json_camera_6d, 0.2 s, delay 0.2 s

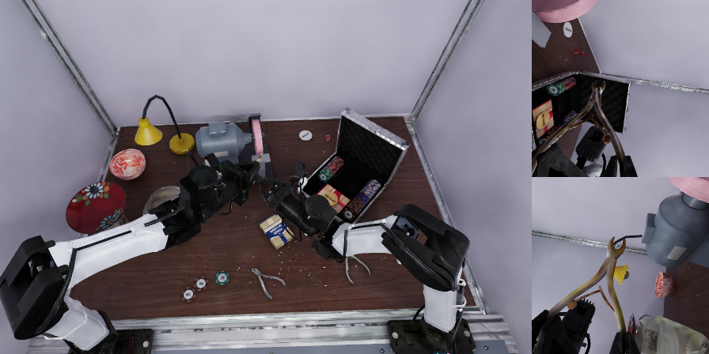R -16 8 807, -72 -62 30, 6 38 92, 4. L -28 -27 758, 62 -53 58, 4 -71 -70, 7. Camera 882, -2 -56 -83
{"right": {"position": [-0.016, 0.008, 0.807], "rotation": [0.687, -0.685, 0.241, 0.056, 0.381, 0.923], "gripper": 0.004}, "left": {"position": [-0.028, -0.027, 0.758], "rotation": [-0.785, -0.455, 0.420, 0.041, -0.715, -0.698], "gripper": 0.007}}

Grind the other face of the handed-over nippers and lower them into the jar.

{"right": {"position": [-0.017, 0.010, 0.808], "rotation": [0.692, -0.680, 0.243, 0.059, 0.388, 0.920], "gripper": 0.000}, "left": {"position": [-0.027, -0.029, 0.760], "rotation": [-0.789, -0.450, 0.418, 0.031, -0.709, -0.705], "gripper": 0.000}}
